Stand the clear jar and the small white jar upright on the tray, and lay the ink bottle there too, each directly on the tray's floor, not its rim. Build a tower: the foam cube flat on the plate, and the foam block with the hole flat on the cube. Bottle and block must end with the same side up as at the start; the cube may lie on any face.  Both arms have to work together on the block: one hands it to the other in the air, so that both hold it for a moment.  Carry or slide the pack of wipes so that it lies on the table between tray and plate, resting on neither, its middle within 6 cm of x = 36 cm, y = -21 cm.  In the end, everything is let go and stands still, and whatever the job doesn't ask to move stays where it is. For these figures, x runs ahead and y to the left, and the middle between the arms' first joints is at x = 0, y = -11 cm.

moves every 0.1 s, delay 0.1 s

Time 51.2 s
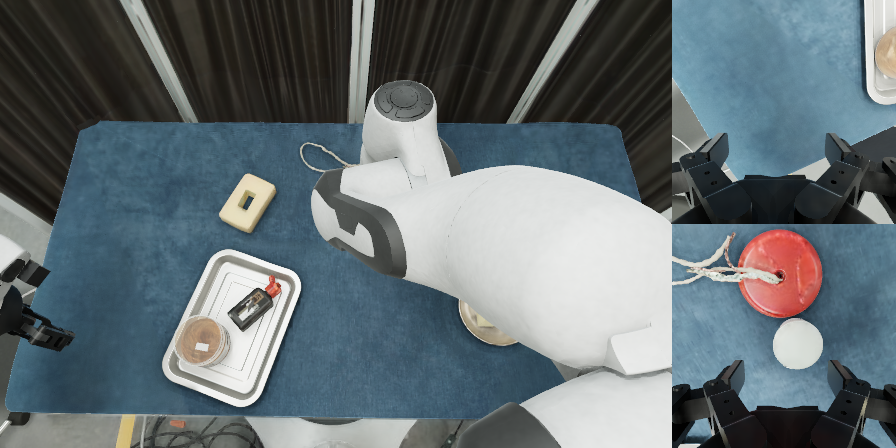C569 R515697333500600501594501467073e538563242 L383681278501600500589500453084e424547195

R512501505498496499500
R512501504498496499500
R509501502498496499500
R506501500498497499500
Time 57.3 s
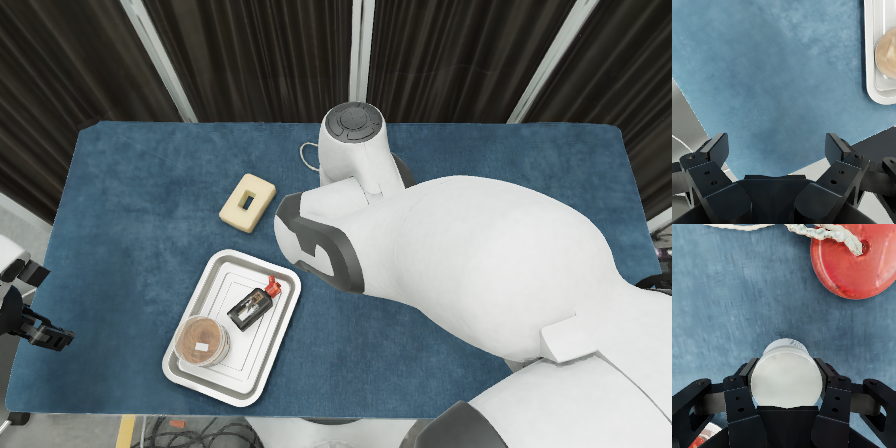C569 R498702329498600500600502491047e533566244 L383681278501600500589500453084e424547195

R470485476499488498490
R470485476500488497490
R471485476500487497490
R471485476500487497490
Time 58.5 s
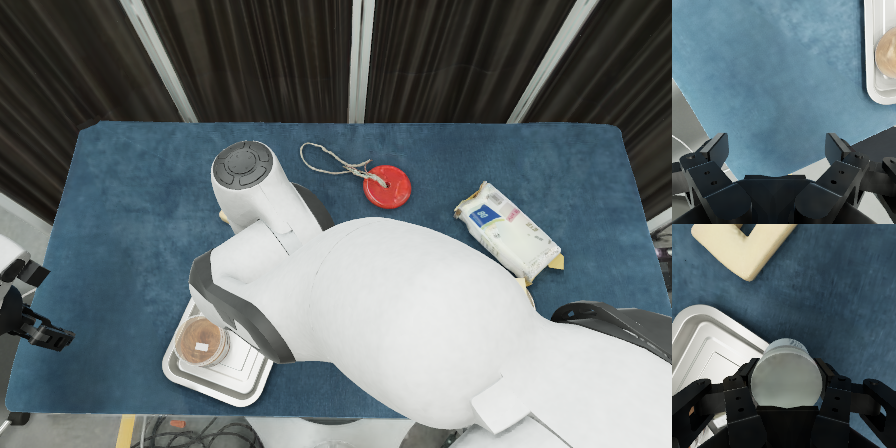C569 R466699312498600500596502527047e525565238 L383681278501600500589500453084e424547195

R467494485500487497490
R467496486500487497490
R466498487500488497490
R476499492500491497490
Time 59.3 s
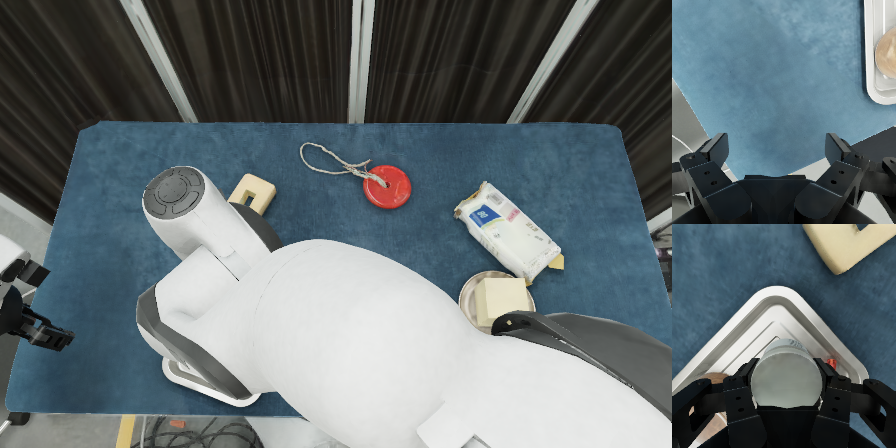C569 R449698303498600500589502546047e520567237 L383681278501600500589500453084e424547195

R491506499500496497490
R495508501500497497490
R497508502501498497490
R497509502501498497490
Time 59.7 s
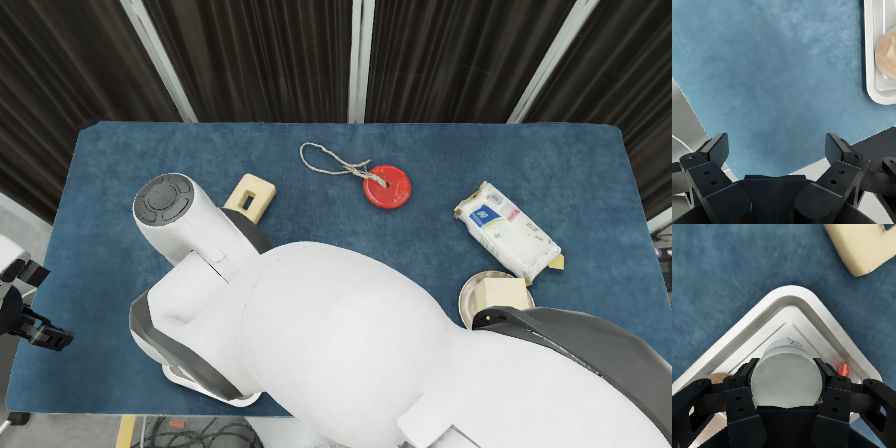C569 R446701301498600499587502550047e518569238 L383681278501600500589500453084e424547195

R496508502501498498490e497507507
R495508502e497507507
R495508503
R496505504
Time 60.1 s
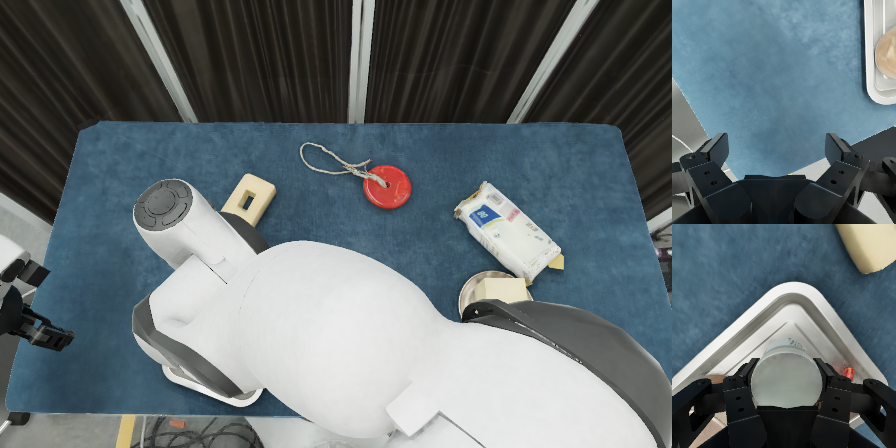C569 R446704301499600498586501552047e517570240 L383681278501600500589500453084e424547195

R497502505
R497499505
R498498505
R498498504
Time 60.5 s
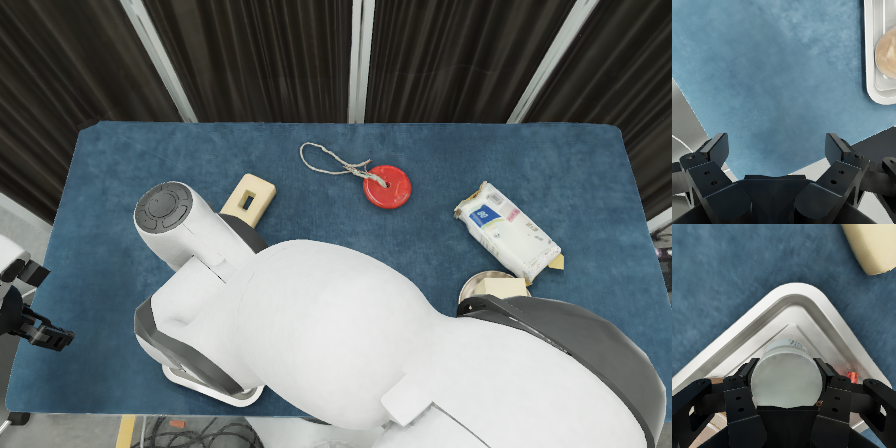C569 R445705301500600499585501552047e517571241 L383681278501600500589500453084e424547195

R499499502
hold
hold
hold
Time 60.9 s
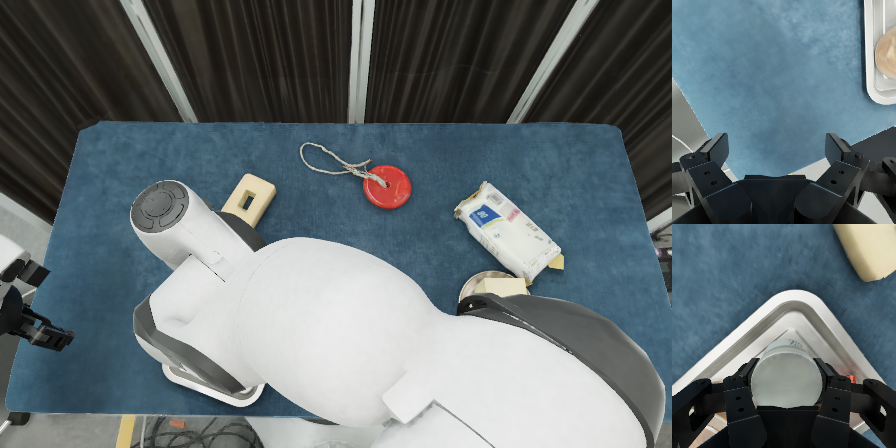C569 R445704302500600500586500551047e517571241 L383681278501600500589500453084e424547195

hold
hold
hold
hold
R501507499
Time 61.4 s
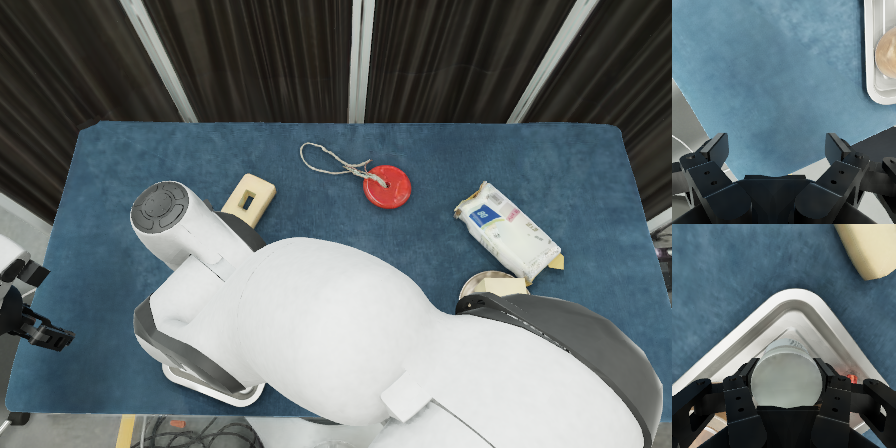C569 R445705302500600500586500551047e517572241 L383681278501600500589500453084e424547195

R502516499
R501520500 L508503508
R500522501 L517505516
R498516503 L525507523
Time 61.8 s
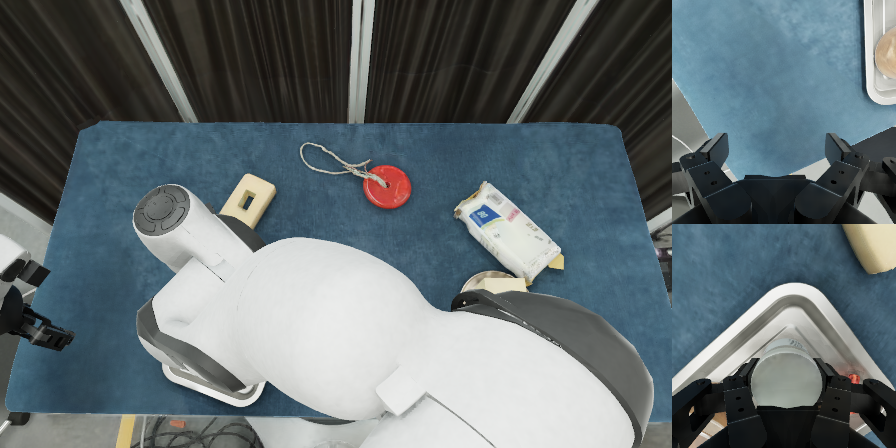C569 R446708301501600499586500551047e516573242 L384681279500600501588500453084e424547195

R498510504 L530510528
R498504505502500501519 L531513531
R499503504502500501519 L531516532
R499488504502500501519 L526516531
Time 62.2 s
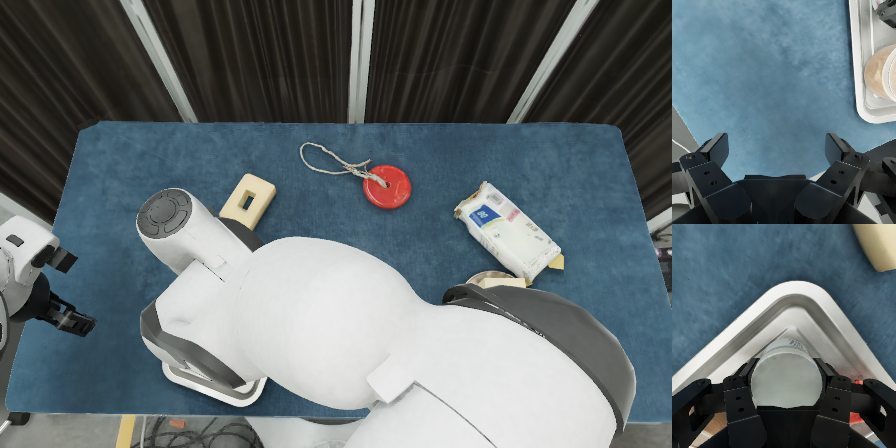C569 R445710301501600498586500551050e515574243 L392681285499600502588502452084e424547197

R499473503502500501514 L523515529498498499500
R500459503 L521515527498498499500
R511451500 L523515529498498499500
R521448496 L526515531498498498500
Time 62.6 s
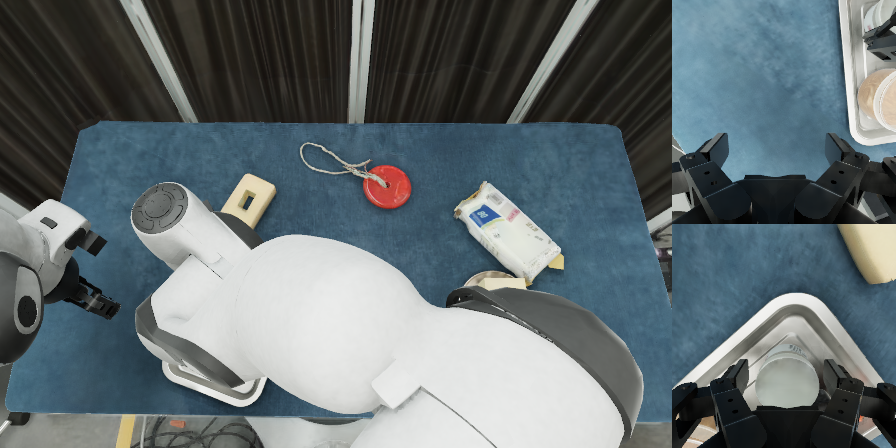C569 R444706303500600500586500551066e516573242 L398683291498600502587502451084e425547203

R533459493 L530515533499497498500
R542472489 L531516535499497498500
R547485487498497500500 L532517535498498498500
R549492485497496501500 L532518535498498498500
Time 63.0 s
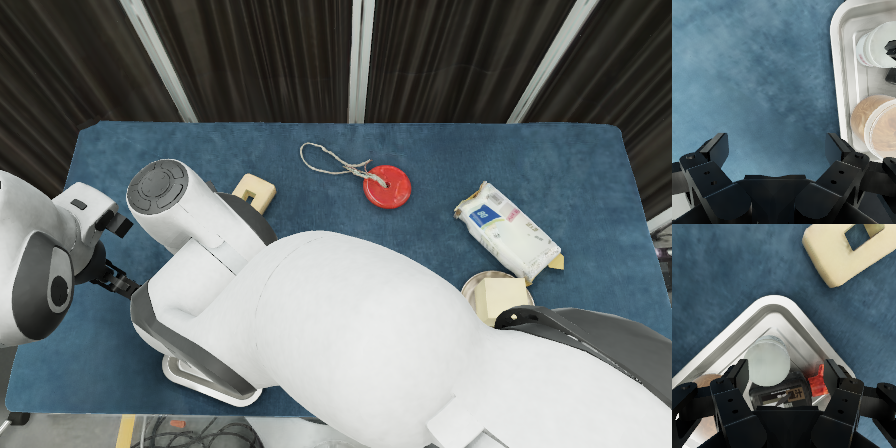C569 R450695305501600502587498550066e522566238 L405685299498600502587502451084e425547210

R547495486497496501500 L532518535498498498500
R545495487498496502500 L532519535498498498500
R543494487499496503500 L533519534498497498500
R542493487499497503500 L533519534499497497500
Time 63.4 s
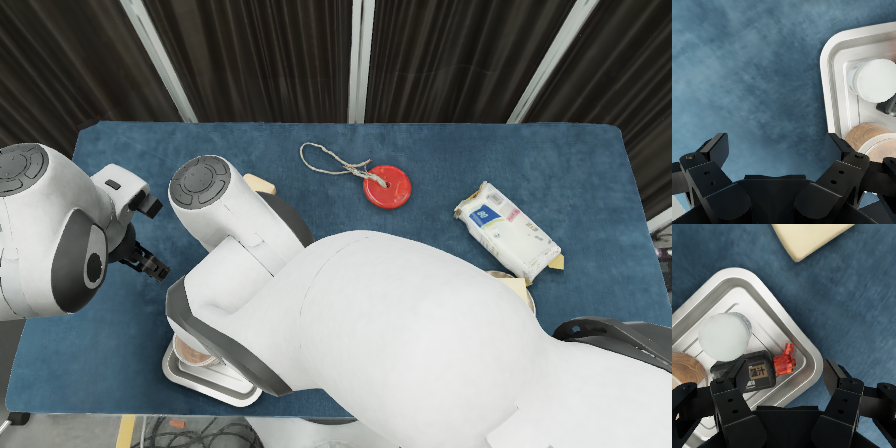C569 R463695305503600500586497552066e527562236 L413687307498600501587503451084e426549218

R543492487499497503500 L534519535499497497500
R543492487499497503500 L534519534499498497500
R543492488500497503500 L534519534498498498500
R544493489500497503500 L534519534498498498500
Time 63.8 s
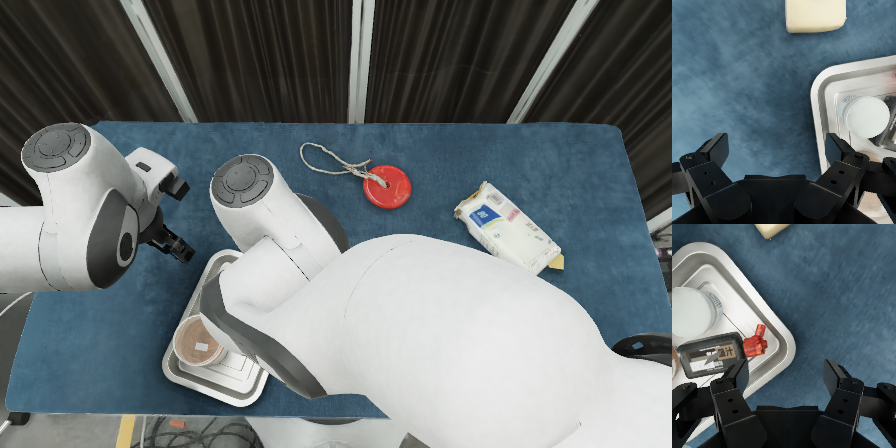C569 R474694305503600500585497553066e532559233 L422689315498600502587503451084e428551226

R544493489500497503484 L535519534498498498500
R544493489500497503484 L535520533498498498500
R544493489500497503485 L534520533498498498500
R544493489500497503500 L534520532497498498500
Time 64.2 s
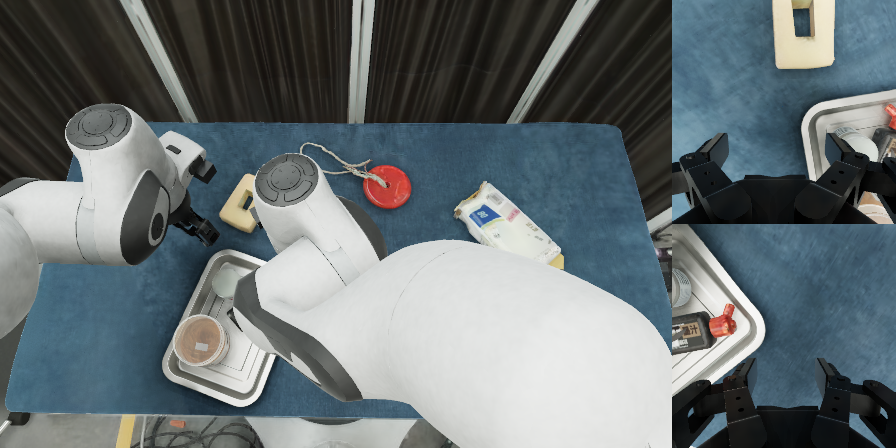C569 R486694305503600500584498555051e536557231 L430692323498600502587503450084e430554233

R543493489500497503500 L534519532497498498500
R543493489500497503500 L534519532497498498500
R543493489501497503500 L535519531497498498500
R543494489501497503500 L535520531497498498500
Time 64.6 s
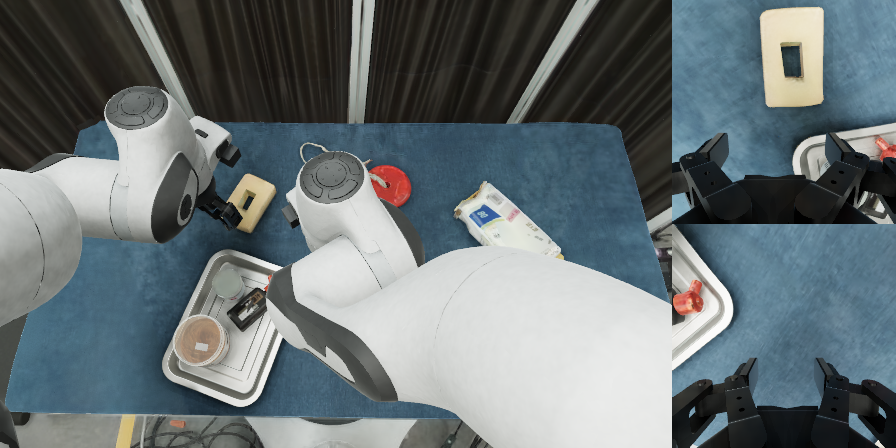C569 R498693305503600499583498556050e540555228 L438694332498600503587503450084e432557240

R542494489501497503500 L527518522497498498500
R542494488500497503500 L518515514497498498500
R541494489500497503500 L510513507496498498500
R541494489501497503500 L506510503496497498500
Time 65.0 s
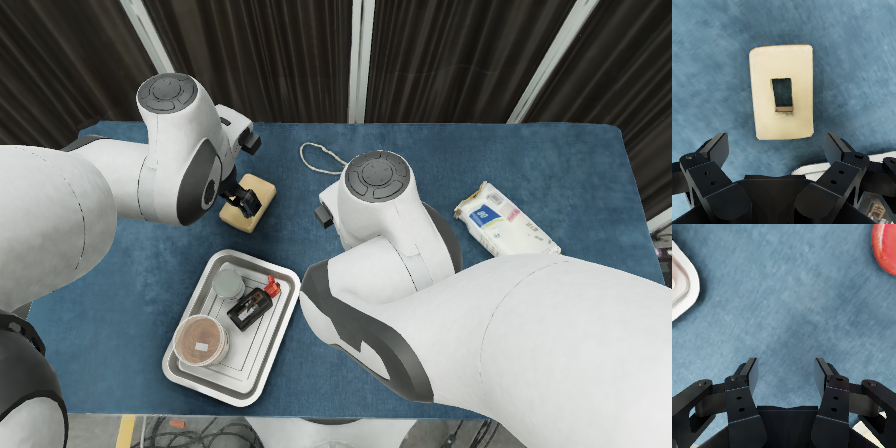C569 R511693305503600499581498558050e544553225 L445696338498600503586503450084e435561245

R541494489501497503500 L506509501497497498500
R541494489501498503500 L506508501497497498500
R540494488501498503500 L506508501498498498500
R540494489501497503500 L505507502498499498500
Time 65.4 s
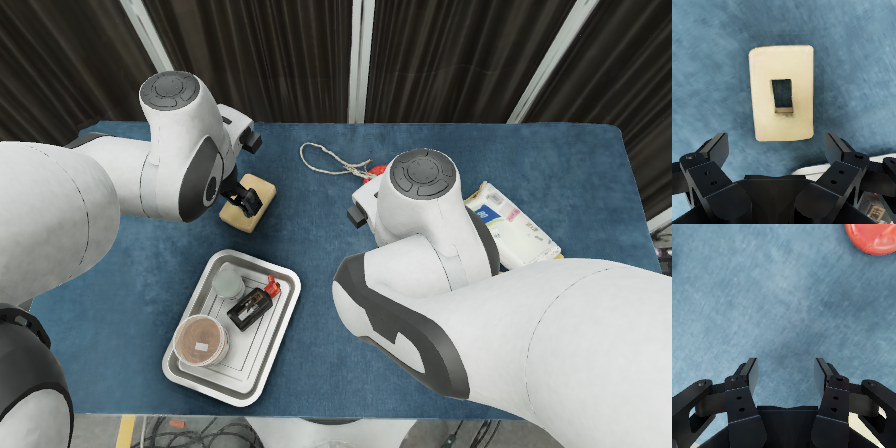C569 R522692305503600499581498559050e546552223 L445697338499600501587502451084e435561246

R539495489501497503500 L504505502
R539495489501497503500 L501502501
R538495489502498504500
R538495489502498504500 L498498500
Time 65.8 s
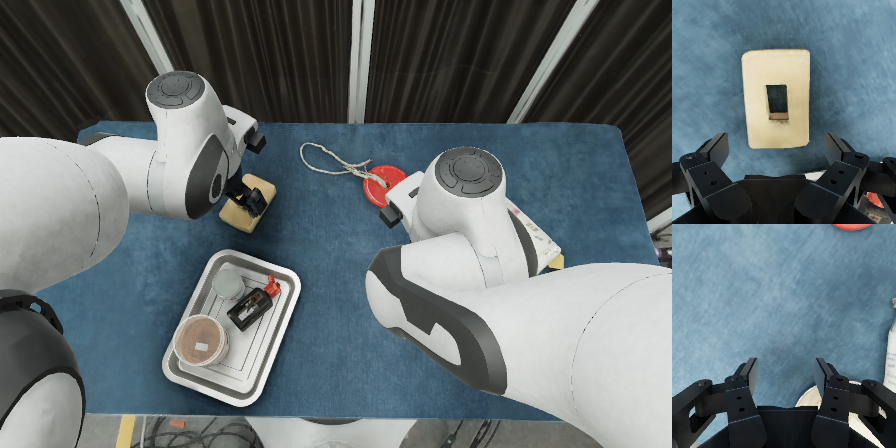C569 R534692305504600498580498561050e549551222 L446699338500600500588500452084e435563248

R538495489502497503500 L498497499
R538495489501497503500 L499497498
R537496489501497503500 L500498498
R537496489501497503500 L500498498
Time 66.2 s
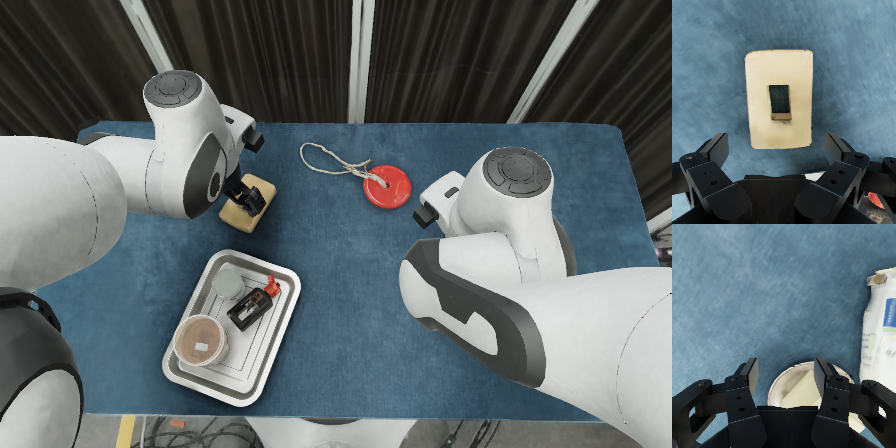C569 R546692305503600498579498562050e552551221 L446699339500600500588500452084e435563248

R536496489501497503500 L500498498
R536496489502497503500 L500498498
R535496489502497503500 L500498498
R535496489502498503500 L500498498
